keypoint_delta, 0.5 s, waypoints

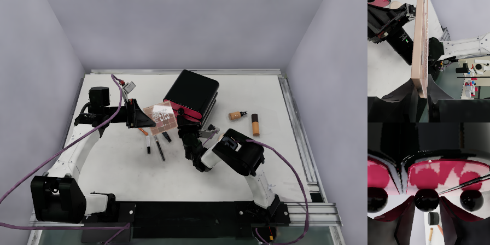R -14 872 536, -6 10 99, 17 98 -9, 30. L -119 701 420, 93 28 24, 36 -83 -43, 12. Camera 965, 0 86 51, 100 0 0

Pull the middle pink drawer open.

R480499457501504499500495500 L501500500495510505503491495
